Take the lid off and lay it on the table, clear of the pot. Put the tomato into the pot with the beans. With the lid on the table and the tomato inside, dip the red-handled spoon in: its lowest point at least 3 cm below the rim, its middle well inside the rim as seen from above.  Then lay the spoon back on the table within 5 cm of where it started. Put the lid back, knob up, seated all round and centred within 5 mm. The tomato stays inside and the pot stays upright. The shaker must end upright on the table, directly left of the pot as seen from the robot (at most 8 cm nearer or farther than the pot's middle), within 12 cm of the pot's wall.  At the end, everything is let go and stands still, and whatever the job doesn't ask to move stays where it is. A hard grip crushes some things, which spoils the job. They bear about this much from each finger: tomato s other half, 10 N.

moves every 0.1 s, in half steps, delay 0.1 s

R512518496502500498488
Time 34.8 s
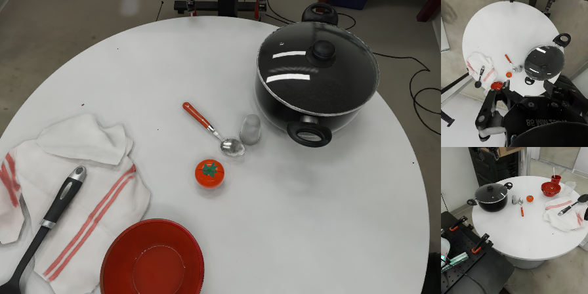C563 R514544363489596475597516519088e506435487

R526534491506500498488
R550566481510500496491
R569590471514502494500
R583610460518504490500
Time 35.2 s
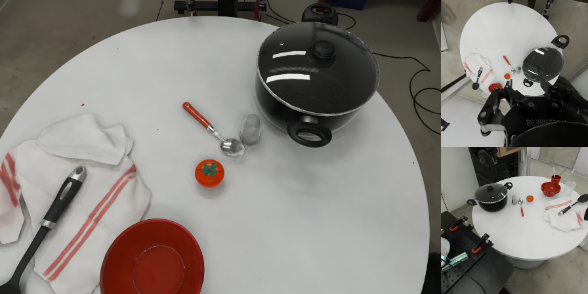C563 R517549363489597477597515520076e506435482

R591622452522504490500
R595628448524504488500
R597632444524504488500
R593628446522504488500
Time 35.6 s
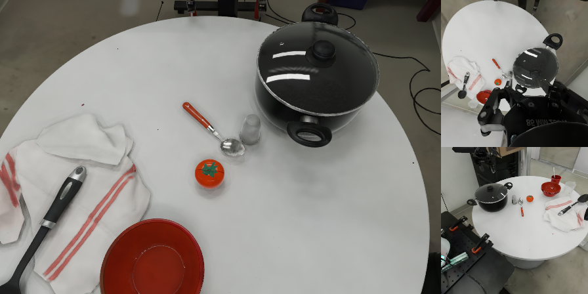C563 R529566360493599488597509521076e508436462

R589626448522504488500
R575612455516504490500
R563598461512506492500
R545576469508506494500
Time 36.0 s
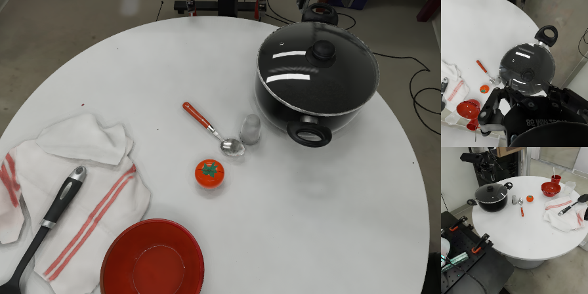C563 R540583355498600498598503521076e509443440

R530558477504504496500
R516534482
R508516486
R504504488
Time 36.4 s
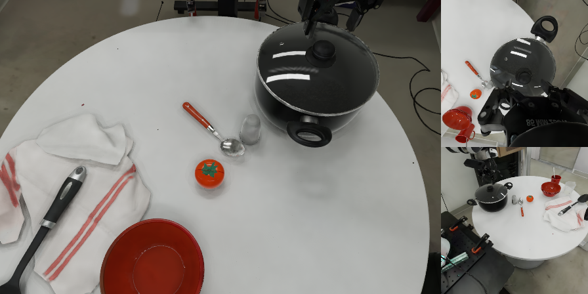C563 R545592353500600501598500520076e511448431

R502498490
R502498492
R500500494
hold
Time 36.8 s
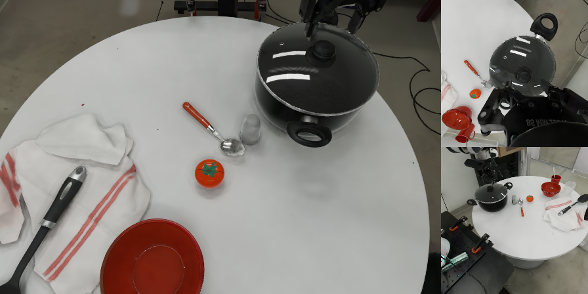C563 R545592351500600501598499519076e511448430

hold
hold
hold
R500514498
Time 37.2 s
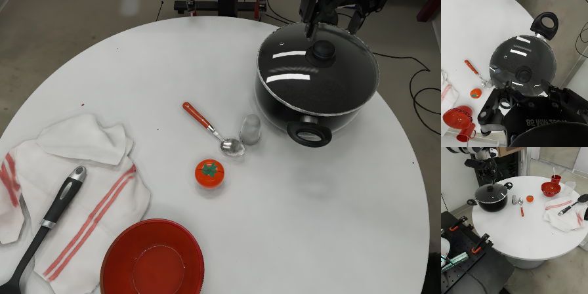C563 R545592351500600501598500519076e511449430

R500526498
R500524498
R500528498
R500526498
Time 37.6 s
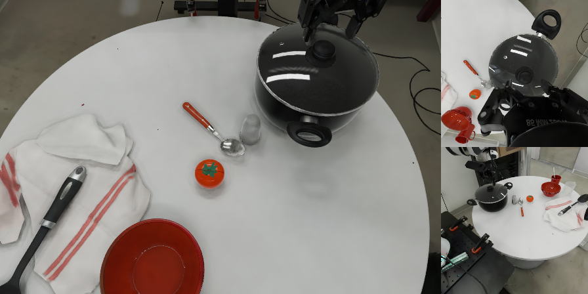C563 R545595351500600500598500519076e511450428

R500524498
R500522498
R500518498
R502518498
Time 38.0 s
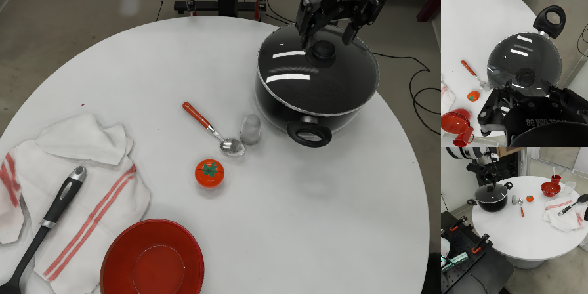C563 R545599351500600501598500519076e512452426

R502518498
R502516498
R500512498
R500506498
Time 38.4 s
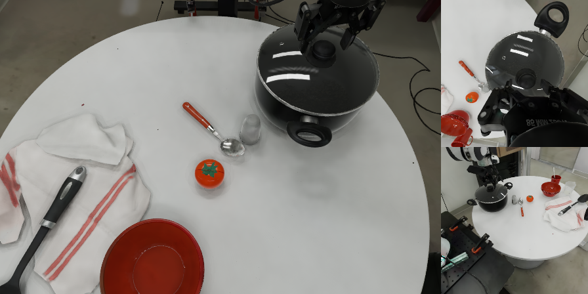C563 R545602351500600501598500519076e512453424

hold
hold
hold
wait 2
R500498502500500500460
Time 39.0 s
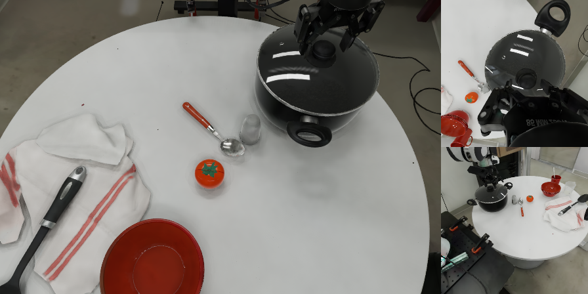C563 R545602351500600500598500519076e512453423

R500498502500500500460
R500498502500500500460
R500498502500500500460
R500498502500500500460
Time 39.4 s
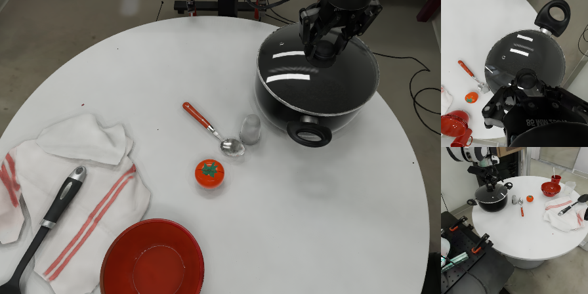C563 R545602351500600500598500519050e512453423

R498500502500500502460
R498500502500500502460
R498500502500500502460
hold
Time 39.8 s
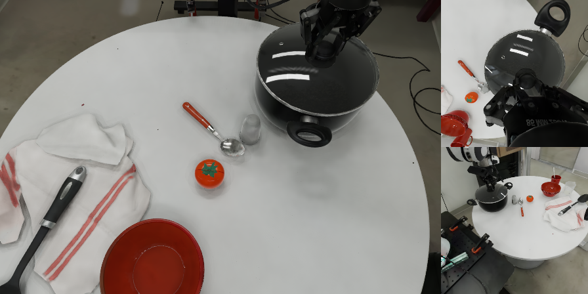C563 R545602350500600500598500519046e512453423

hold
hold
hold
R498478502
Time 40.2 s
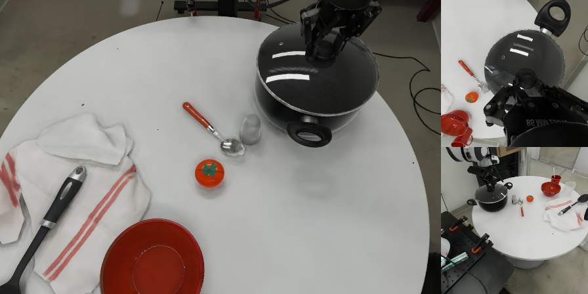C563 R545602350499600500598500519046e512453424

R498458502
R498416502
R498374502
R496332504
R494306508
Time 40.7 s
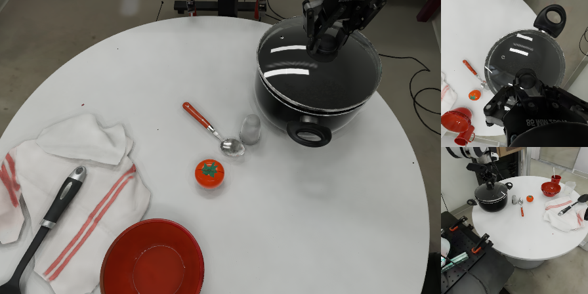C563 R545596350498600501598502519046e512450428

R486298514
R478300522500496494490
R463312533500496494490
R451322541500494494490
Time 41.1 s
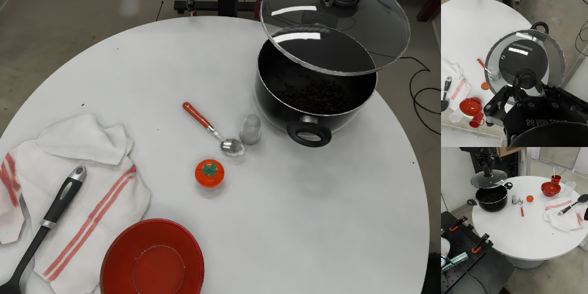C563 R543570350497600500599503517046e510441444

R423354558500494494490
R401382572500494494490
R382436582500494494490
R372480589500494494490
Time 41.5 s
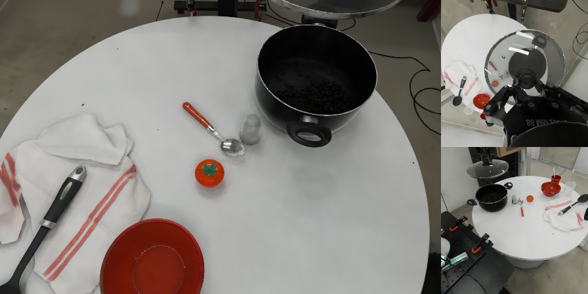C563 R531551356497600501599503517046e507436461

R370514593498494492490
R374530588498494492490
R382544578494494492490
R387554570492494492490
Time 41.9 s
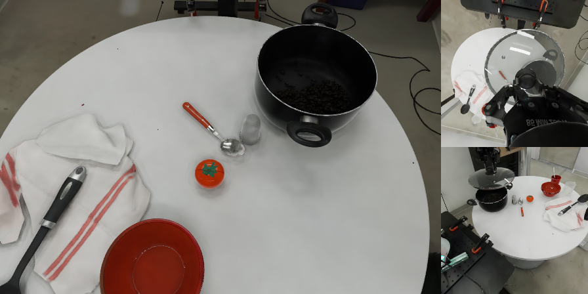C563 R510555369497600504599502517046e505434472

R403574558490494494490
R413592548490494496490
R431610535492494498490
R440626523494492498490
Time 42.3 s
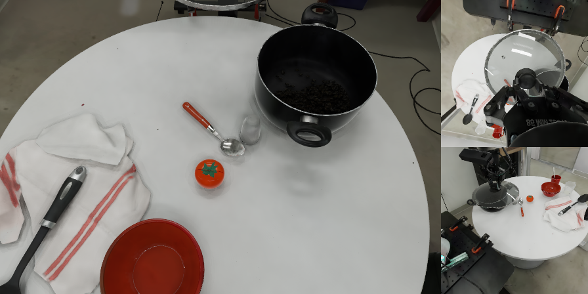C563 R495568379499600503599501516046e503435473

R450638511496492498490
R456648503496494498490
R462654495496494500490
R468660491496494500490
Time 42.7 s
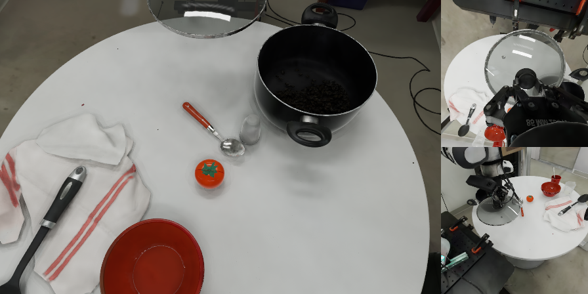C563 R489589384499600502599500517046e500437457

R474654487496494500490
R476648482
R480628476
R483610472
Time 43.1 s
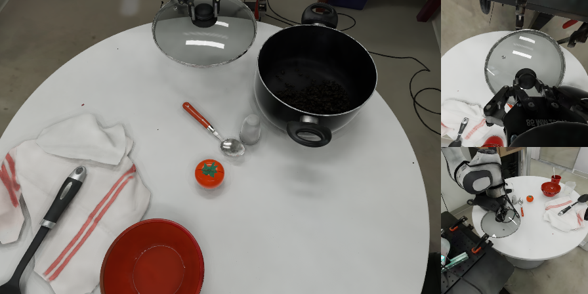C563 R486611387499600502598501518046e496447433

R487582470
R489560472
R491538472496496498490
R494522476496496498490
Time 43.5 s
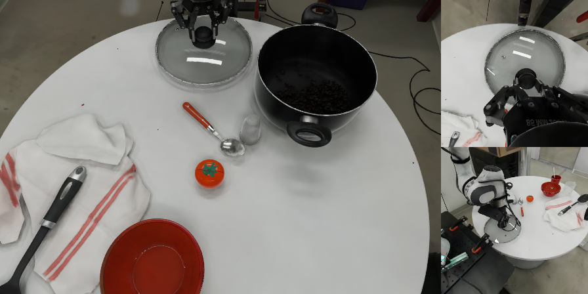C563 R485625386498600503598501518046e493458419

R494508478494498498490
R494502480494498498490
R494500484494498498490
R494500484494498498490
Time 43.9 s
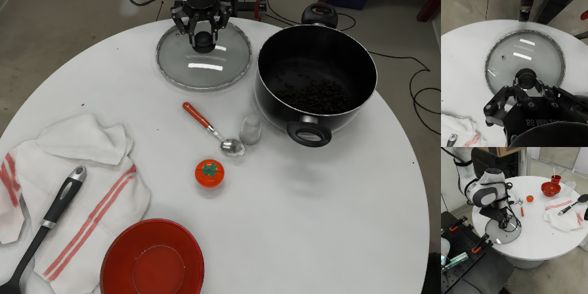C563 R485627385498600503598501518046e493460417

R494500484494498498490
R494500484494498498490
R494500486
R496500490
R498500496
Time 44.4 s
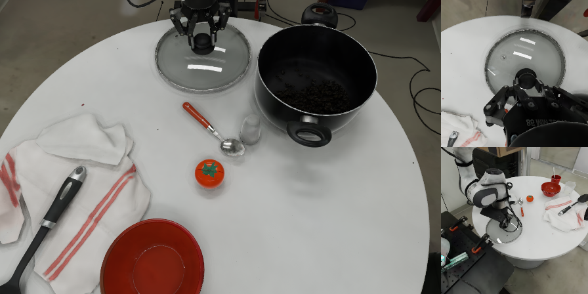C563 R485627384499600500598501519046e492460417

hold
hold
hold
hold
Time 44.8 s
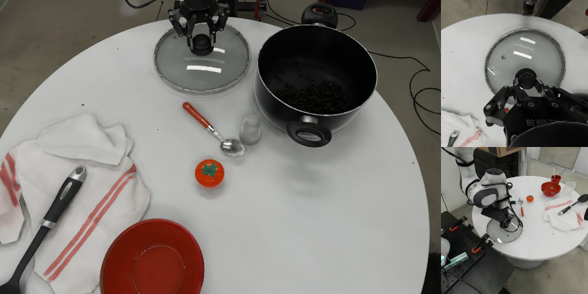C563 R484627383499600500598501519046e491460416

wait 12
R502500502502500500529
R502500502502500500529
R502500502502500500529
R500500502502500500521
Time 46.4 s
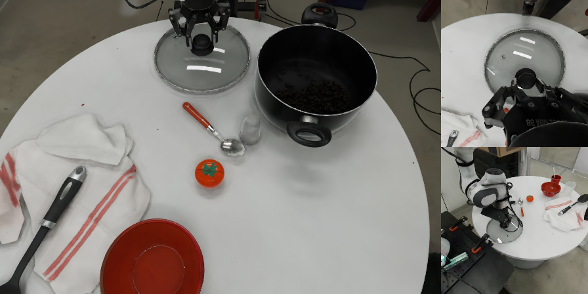C563 R485627383499600500598501519058e491460416

R498500502502500500512
R496500502
R496500502
R496500500
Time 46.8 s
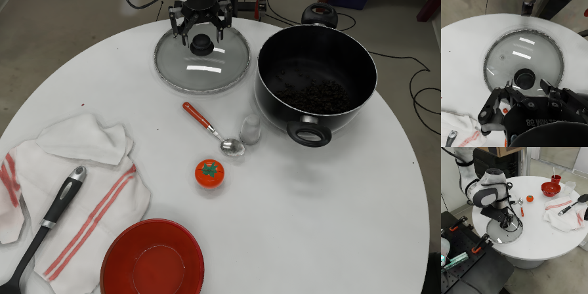C563 R485627383499600500598500520075e491460416

R496500498
R496498498
R496498498
R496498498
R498498498
R498476496
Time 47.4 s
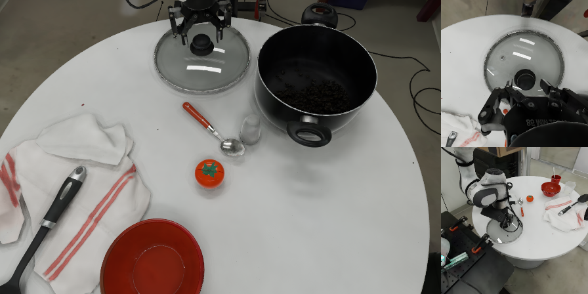C563 R485627384499600501598500520075e491460417

R500452496
R503432456500504500514
R506420420498508500514
R512430380498512500511
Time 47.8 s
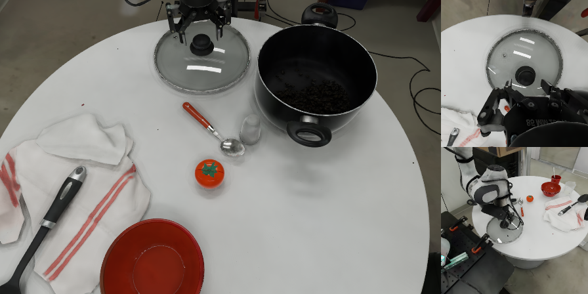C563 R484623380500600501598500519082e492457419

R517448358498516500500
R519474346500520500500
R519494342500522500500
R515510338500522500500
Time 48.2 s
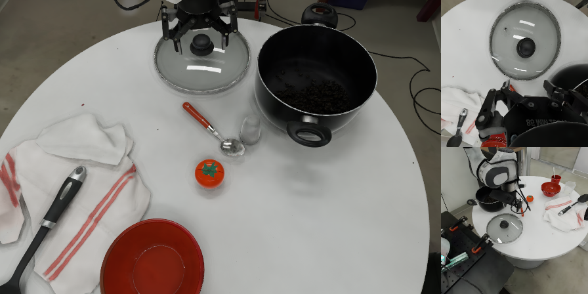C563 R486613360500600500599500513089e496455422

R513524336502522500500
R513532334502522500500
R511534330502522502500
R513538332502520502500
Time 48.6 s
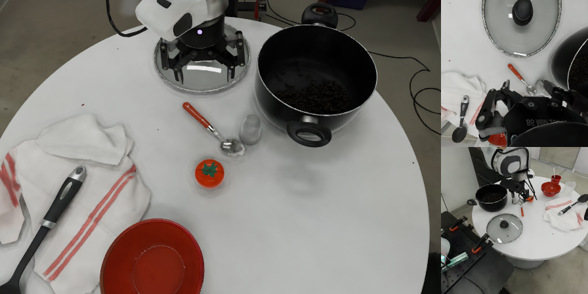C563 R489610337500600500600500503089e498461415

R513540334502520502500
R511546354502516502500
R507552370500514502500
R504562406500510502500
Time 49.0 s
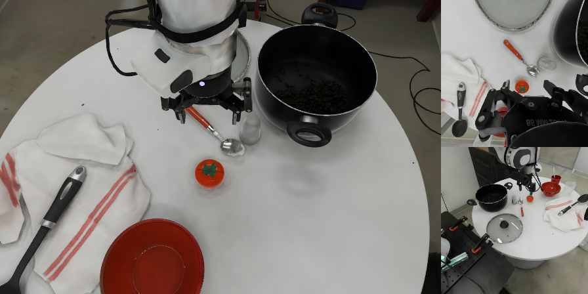C563 R491611315500600500600500496089e500472406

R503568436500508500500
R501558464
R502546480
R500532490
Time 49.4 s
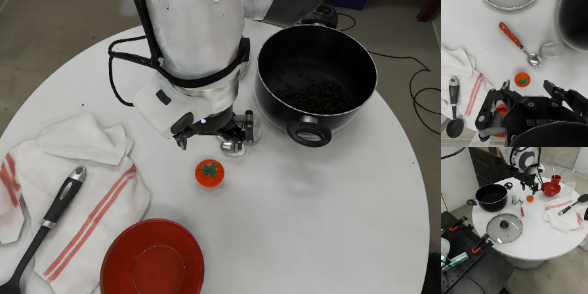C563 R491616306500600500600500494089e500481401

R500524494
R500520498
R502520498
R502520500
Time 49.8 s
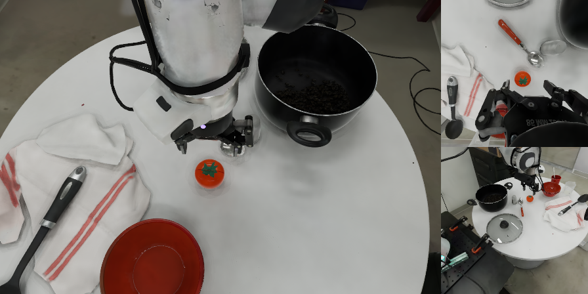C563 R491618305500600500600500493089e500483400

R500516500
R500510498
hold
hold
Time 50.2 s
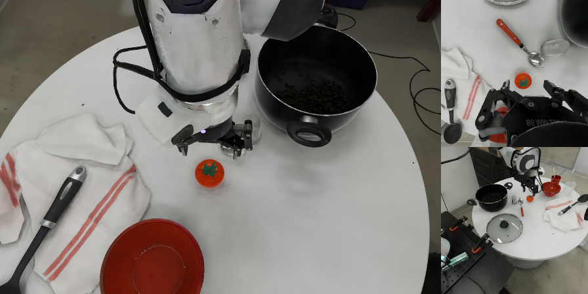C563 R491620305500600501600500492089e500485400

R500496498
hold
hold
hold
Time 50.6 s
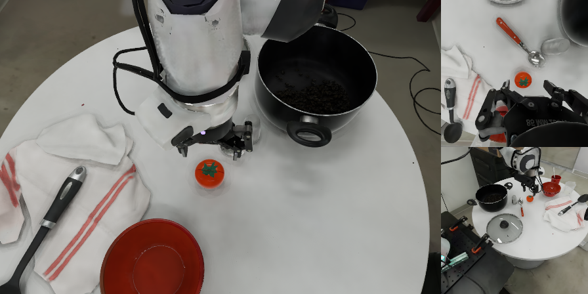C563 R491620304500600500600500492089e500485399

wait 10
R500520500
R498538498
R498540498
R496550494
R496550490
R496550486
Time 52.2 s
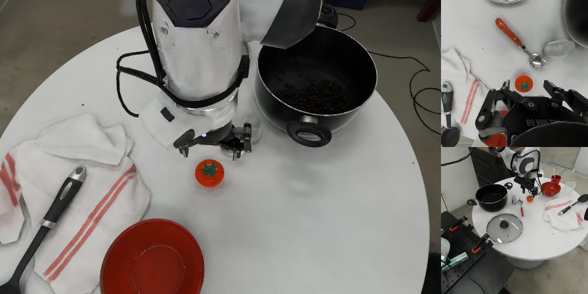C563 R491624306500600501600500492089e500487399

R496546482
R496538480
R498534480
R498532480
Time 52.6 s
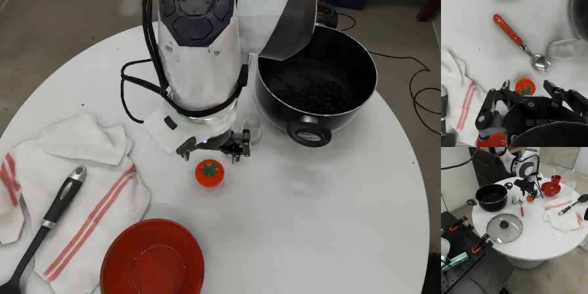C563 R491629306500600501600500492089e500491397

R498530482
R498532482
R498530484
R498524484
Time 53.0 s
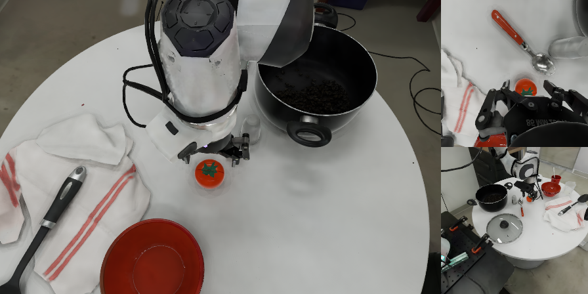C563 R491632306500600501600501492089e500493397

R498518484
R498514484
R498512484
R498510488
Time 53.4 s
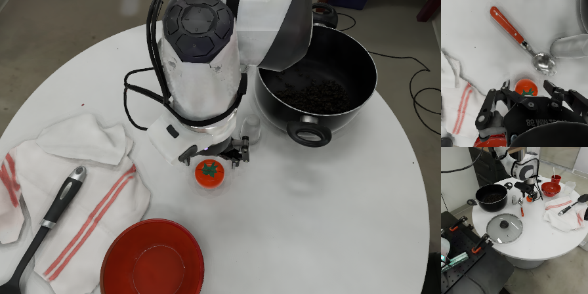C563 R491634305499600501600501492089e500495396

R498508492
R500506496
hold
hold
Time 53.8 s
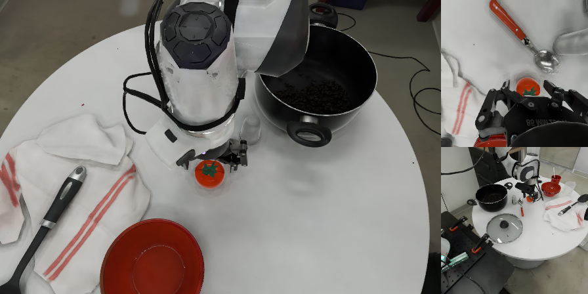C563 R490635304500600500600500492089e499497396

R504498500
hold
hold
hold
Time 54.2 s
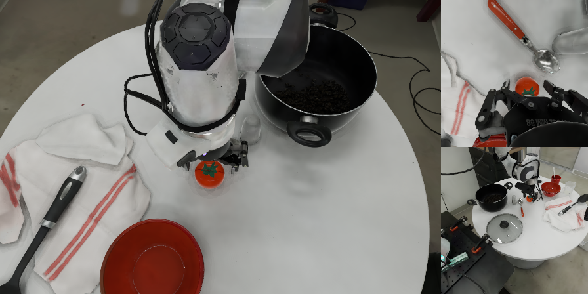C563 R490635304500600500600500491089e499497396

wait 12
R498498502502498502460
R498498502502498502460
R498498502502498502460
R498498502502498502460
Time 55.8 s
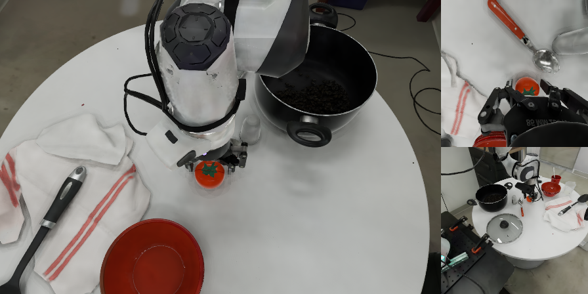C563 R490635304500600500600500492071e499497396

R498498502502498502460
R500498504502498500460
R500500504502500500460
R500500502502500500460
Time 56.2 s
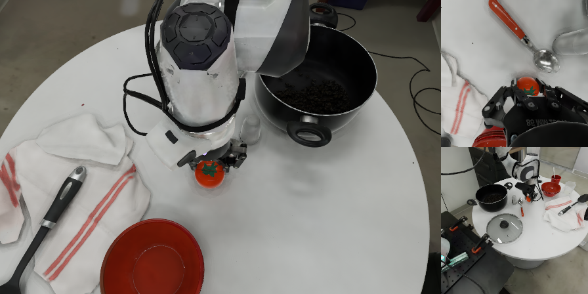C563 R490635304500600500600500492054e499497396

R500500502500500500460
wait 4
R500480500
R500460500
R504422506
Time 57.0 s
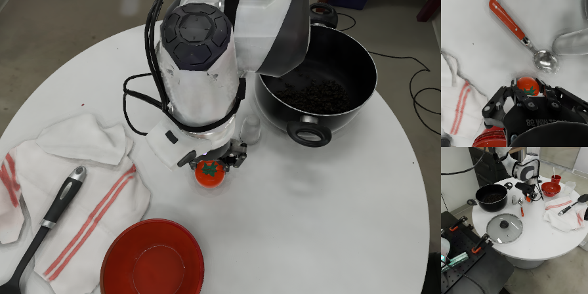C563 R490634304500600500600500493054e499496396

R510388514500498500490
R529364533502496500490
R547352553
R572366581502494500490
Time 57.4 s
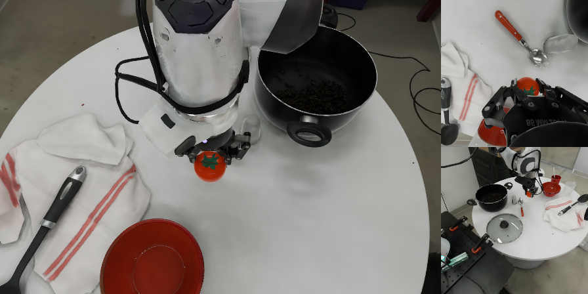C563 R492621303500600500600500494054e500487399

R590384602
R602414620502496500490
R609438628500496502490
R610454626
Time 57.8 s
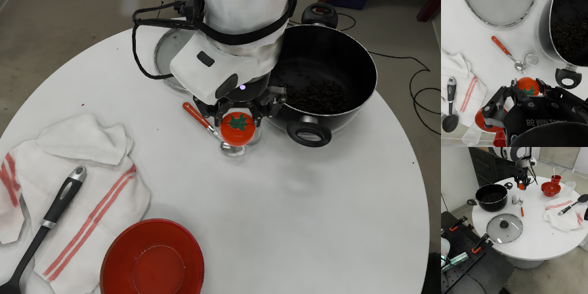C563 R505605315500600502600500499054e505469408

R608464622494498502490
R608468618494500500490
R606470616494500500490
R604490610494500500490
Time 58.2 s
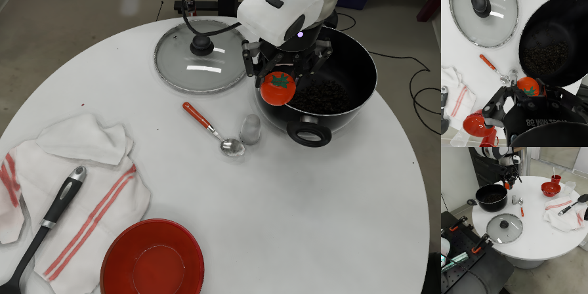C563 R523602333500600503600500503054e512459417

R602508604492500500490
R588550586492500500490
R573584571492500498490
R549606543494502498490
